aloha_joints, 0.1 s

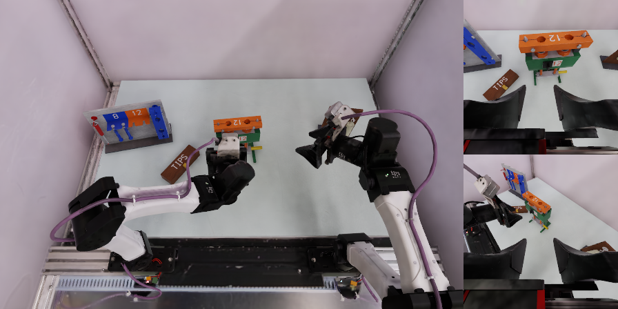R joints 4 49 50 -22 -45 -16, 257 -174 293, 61 75 -25, 78 -63 1, 62. L joints -64 86 49 2 -60 -31, 280 44 175, 96 1 -28, 1 -100 0, 62. Camera -179 16 960, 51 2 -86, 1 -100 -1
[-1.116, 1.498, 0.854, 0.029, -1.049, -0.540, 0.75, 0.071, 0.851, 0.869, -0.384, -0.789, -0.273, 0.74]

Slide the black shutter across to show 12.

[-1.065, 1.131, 0.687, 0.031, -0.817, -0.300, 0.74, 0.071, 0.851, 0.869, -0.384, -0.789, -0.273, 0.74]
